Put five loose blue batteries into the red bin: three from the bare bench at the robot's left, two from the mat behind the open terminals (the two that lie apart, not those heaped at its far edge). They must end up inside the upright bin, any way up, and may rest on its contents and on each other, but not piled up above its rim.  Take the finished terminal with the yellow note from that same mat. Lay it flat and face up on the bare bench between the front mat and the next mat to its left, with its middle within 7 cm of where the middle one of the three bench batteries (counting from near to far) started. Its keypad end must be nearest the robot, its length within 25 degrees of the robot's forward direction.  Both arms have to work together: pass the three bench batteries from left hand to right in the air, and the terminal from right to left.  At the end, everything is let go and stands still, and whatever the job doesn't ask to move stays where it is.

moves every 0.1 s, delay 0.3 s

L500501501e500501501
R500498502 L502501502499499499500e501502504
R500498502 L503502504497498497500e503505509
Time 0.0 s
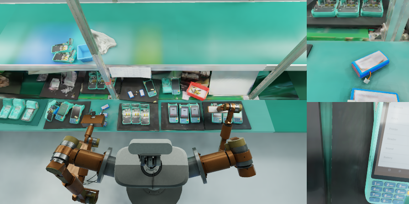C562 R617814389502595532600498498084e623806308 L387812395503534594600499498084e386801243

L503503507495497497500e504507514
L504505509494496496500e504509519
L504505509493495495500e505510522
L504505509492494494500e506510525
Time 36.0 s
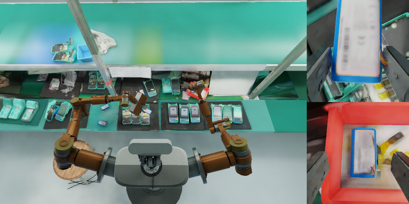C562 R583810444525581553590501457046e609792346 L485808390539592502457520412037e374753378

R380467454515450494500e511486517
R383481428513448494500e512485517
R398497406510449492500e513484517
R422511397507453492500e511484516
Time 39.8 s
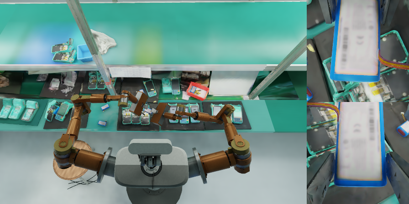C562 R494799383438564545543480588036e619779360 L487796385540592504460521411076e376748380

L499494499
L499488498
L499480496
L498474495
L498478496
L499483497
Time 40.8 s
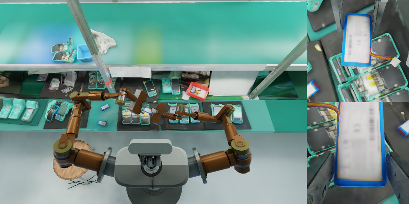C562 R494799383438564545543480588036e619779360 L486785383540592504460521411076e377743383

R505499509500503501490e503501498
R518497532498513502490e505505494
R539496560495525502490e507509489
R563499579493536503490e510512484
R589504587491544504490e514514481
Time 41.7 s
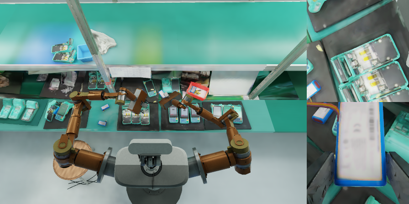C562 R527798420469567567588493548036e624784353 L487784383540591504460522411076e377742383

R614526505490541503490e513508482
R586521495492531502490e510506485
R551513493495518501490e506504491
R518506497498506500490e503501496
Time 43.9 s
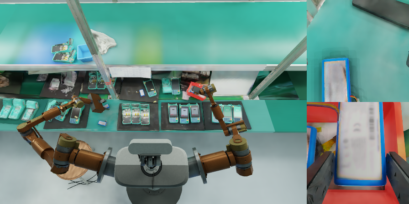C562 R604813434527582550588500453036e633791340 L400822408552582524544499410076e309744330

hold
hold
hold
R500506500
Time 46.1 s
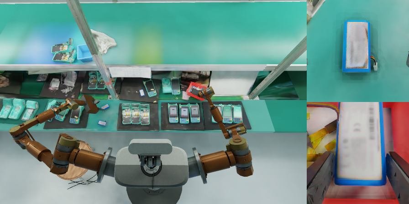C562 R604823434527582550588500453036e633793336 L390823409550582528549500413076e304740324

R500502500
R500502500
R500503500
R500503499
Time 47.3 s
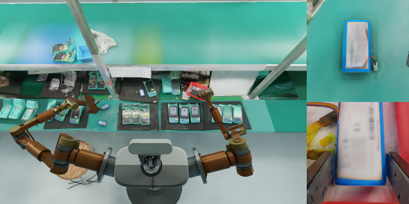C562 R604826434527582550588500453036e633794335 L390823409550582528549500413076e304740324

R500500500501500500514
R500500500501500500510
hold
hold
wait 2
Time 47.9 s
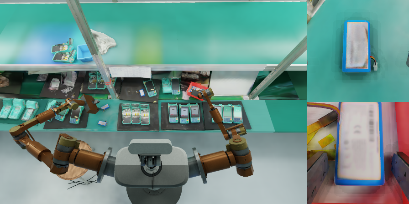C562 R604826434527582551588500453046e633794334 L390823409550582528549500413076e304740324

R500494500
R500488500
R500489501
R500489501
R501487500
R500485500
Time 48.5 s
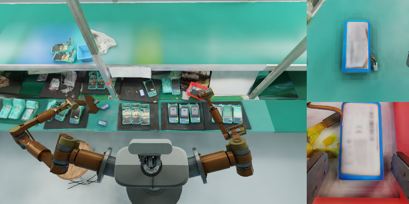C562 R603823434527582551588500453046e633794335 L390823409550582528549500413076e304740324

R500486501
R500486501
R500486500
R500486500
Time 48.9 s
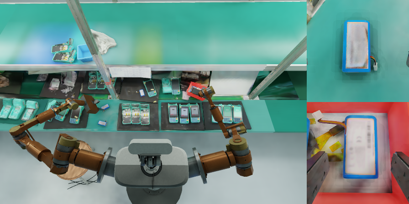C562 R603818434527582551588500453046e633793337 L390823409550582528549500413076e304740324

R500489501
R500495501
hold
hold
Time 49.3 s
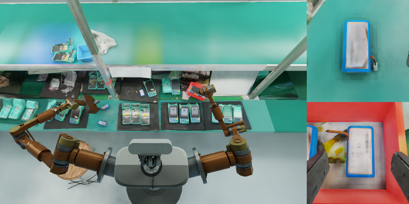C562 R603813434527582551588500453046e632791339 L390823409550582528549500413076e304740324

hold
R459492498499494502500e476500511
R384472490497483505500e433496529
R370465484497480506500e424492530
R434479490499489503500e461494514
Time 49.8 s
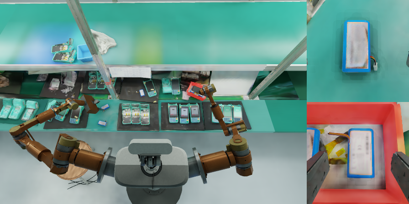C562 R601811434526582551589500454046e630790341 L390823409550582528549500413076e304740324

R486495498
hold
hold
hold
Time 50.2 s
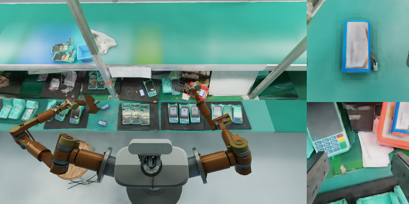C562 R563801430510584553596505473046e610788350 L390823409550582528549500413076e304740324

R494501502e496499501
R476505509500496501500e486498504
R454510516499492502500e473495507
R433513519499489502500e460491509
R417516518500486501500e451488510
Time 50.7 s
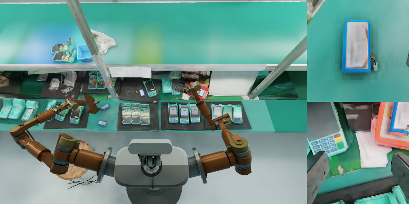C562 R562802431511585552596505473046e608788350 L390823409550582528549500413076e304740324

R406516514501485500500e446485508
R400517509501484500500e442481506
R403516502502483499500e443480502
R407514495503484498500e446480498
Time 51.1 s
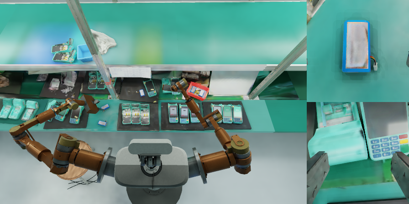C562 R533809440500585552599506490046e591784354 L390823409550582528549500413076e304740324

R419514492503485497500e451479497
R435511491503487497500e460482495
R453509491503491498500e471487495
R472505494502495499500e483492496
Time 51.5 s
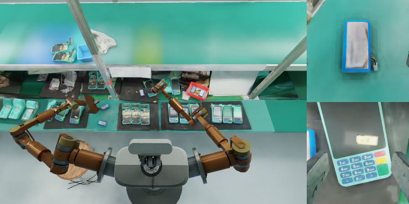C562 R493816441489584553599504514046e569776355 L390823409550582528549500413076e304740324

R489502497e493497498
R498499500
hold
hold
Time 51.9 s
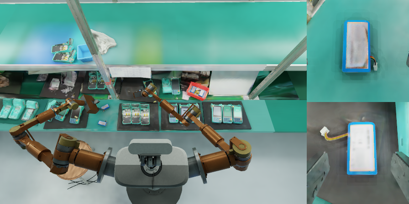C562 R475820438485583554597501526046e557771354 L390823409550582528549500413076e304740324

hold
R501505501500500500508
R501510502500500500508
R501509502
R501508501
R501508501
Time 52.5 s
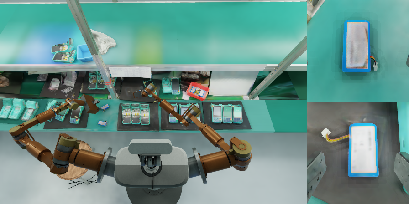C562 R475820439485582555597501526052e557771354 L390823409550582528549500413076e304740324

R501508501
R500507501
R500506501
R500506500
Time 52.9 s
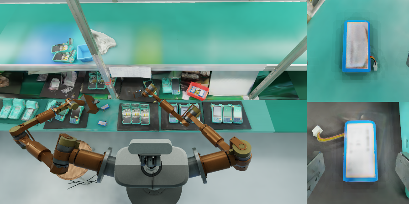C562 R475823440485582555597501526053e557771353 L390823409550582528549500413076e304740324

R500505500
R501504500
R501504501
R500504501
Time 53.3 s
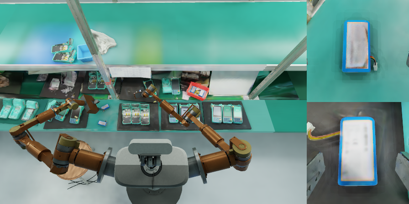C562 R476826440485582555597500526053e557772353 L390823409550582528549500413076e304740324

R500503500
R500503500
R500502500
R500502500
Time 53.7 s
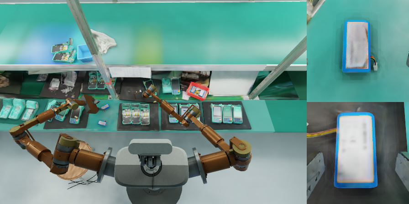C562 R476828441485582555597500526053e557772353 L390823409550582528549500413076e304740324

R500502500
R500503500
R499503500
R500502500
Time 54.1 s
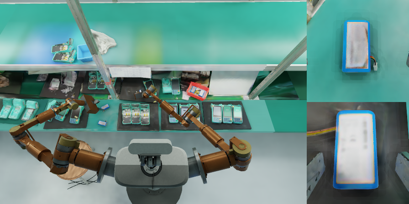C562 R476829441485582555597500526053e557772353 L390823409550582528549500413076e304740324

R500502500
R500502500
R500503500
R500503499
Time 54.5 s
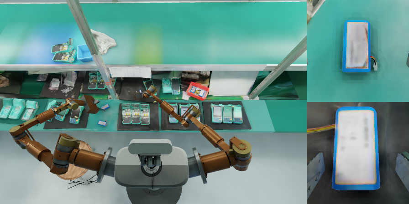C562 R476830441485582555597500526053e557772353 L390823409550582528549500413076e304740324

R500502500
R500501500
hold
hold
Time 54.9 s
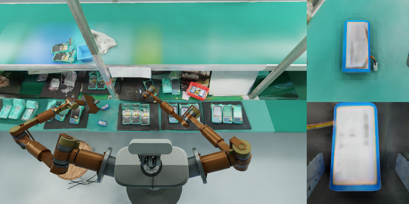C562 R476831440485582555597500526053e557772352 L390823409550582528549500413076e304740324

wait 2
R500500500501500500473
R500500500501500500473
R500500500500500500491
R500501500500500500491
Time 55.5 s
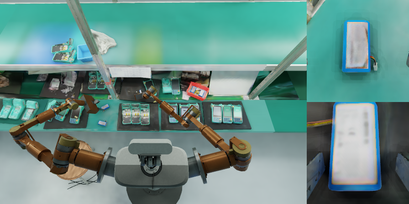C562 R476831441485582555596500526045e557773352 L390823409550582528549500413076e304740324

R500500500500500500491
R500494500
R500488500
R500486500
R500486500
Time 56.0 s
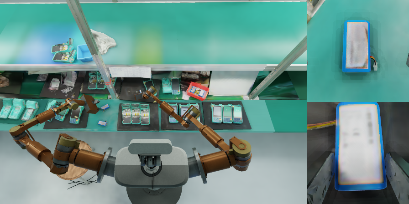C562 R476831440485582555596500527036e557773352 L390823409550582528549500413076e304740324

R500487501
R500486501
R500485500
R500485500
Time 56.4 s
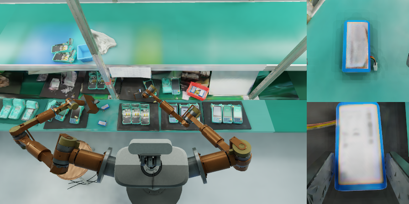C562 R476826440485582555596500526036e557772353 L390823409550582528549500413076e304740324

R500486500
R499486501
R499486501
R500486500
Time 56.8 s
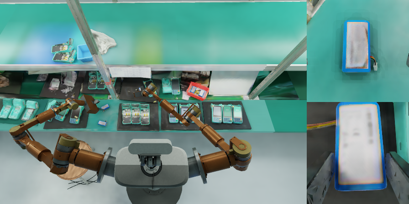C562 R476820440485582555597500526036e557771354 L390823409550582528549500413076e304740324

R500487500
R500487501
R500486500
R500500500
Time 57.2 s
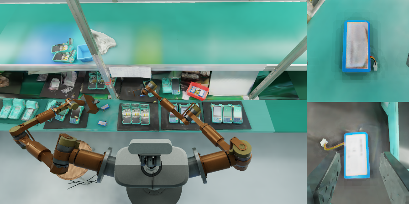C562 R476814440485582555597500526028e557769355 L390823409550582528549500413076e304740324

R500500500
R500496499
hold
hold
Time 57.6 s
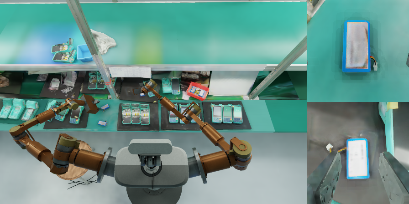C562 R475810440485582555597500526027e557768356 L390823409550582528549500413076e304740324

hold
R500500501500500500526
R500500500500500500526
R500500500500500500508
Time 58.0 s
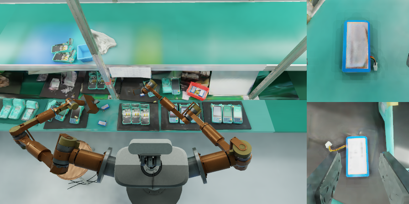C562 R476810440485582555597500526027e557768356 L390823409550582528549500413076e304740324

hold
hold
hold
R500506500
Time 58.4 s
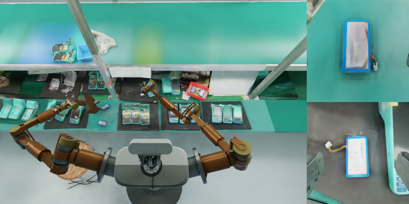C562 R476810440485582555597500526053e557768356 L390823409550582528549500413076e304740324

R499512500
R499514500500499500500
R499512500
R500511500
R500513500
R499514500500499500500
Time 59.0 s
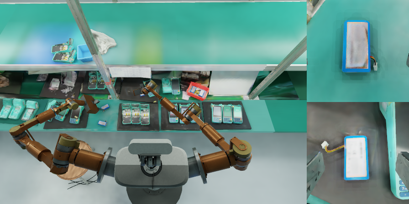C562 R476814441485582555596500527053e557769356 L390823409550582528549500413076e304740324

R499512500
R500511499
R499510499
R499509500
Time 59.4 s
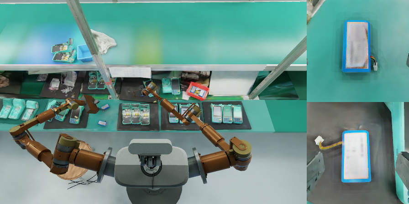C562 R476819441484582555596500527053e558770355 L390823409550582528549500413076e304740324

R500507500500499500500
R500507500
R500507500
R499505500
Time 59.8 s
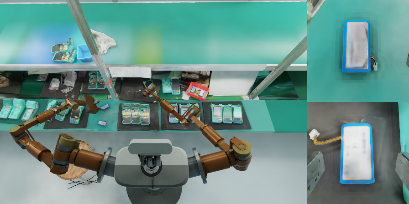C562 R475823441484582555596500528053e557771354 L390823409550582528549500413076e304740324

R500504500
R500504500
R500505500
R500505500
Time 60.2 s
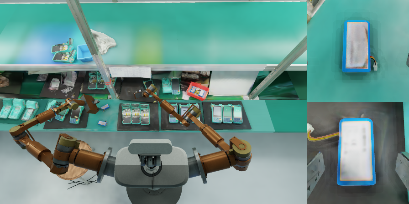C562 R475825441483582555596500528053e557772353 L390823409550582528549500413076e304740324

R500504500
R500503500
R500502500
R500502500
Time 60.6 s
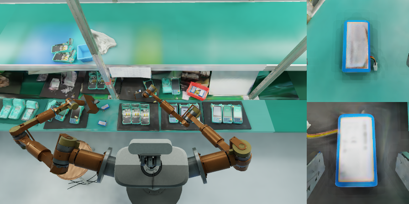C562 R475827441483582555596500529053e557772353 L390823409550582528549500413076e304740324

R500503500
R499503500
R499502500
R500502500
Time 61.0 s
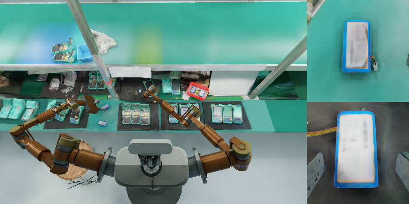C562 R475828441483582555596500529053e557772353 L390823409550582528549500413076e304740324

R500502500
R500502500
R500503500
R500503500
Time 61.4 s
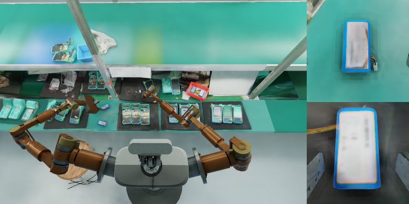C562 R475829441483582555596500529053e557772353 L390823409550582528549500413076e304740324

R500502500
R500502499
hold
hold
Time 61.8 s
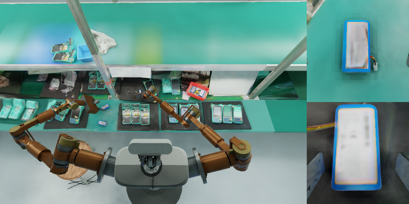C562 R475830441483582555596500529053e557773352 L390823409550582528549500413076e304740324

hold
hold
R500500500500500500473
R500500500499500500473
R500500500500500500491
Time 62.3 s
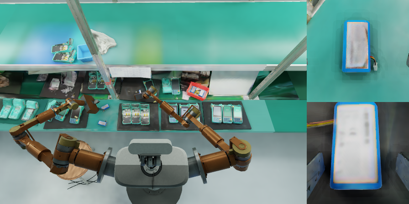C562 R475831440484582555596500529053e557773352 L390823409550582528549500413076e304740324

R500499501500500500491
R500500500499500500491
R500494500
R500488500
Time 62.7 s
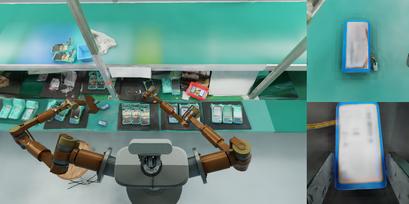C562 R475831441483582555596500529036e557773352 L390823409550582528549500413076e304740324

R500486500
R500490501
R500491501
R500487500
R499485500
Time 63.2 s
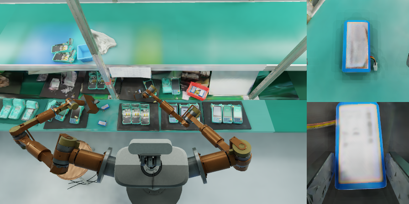C562 R475828440483582554596501529036e557772353 L390823409550582528549500413076e304740324

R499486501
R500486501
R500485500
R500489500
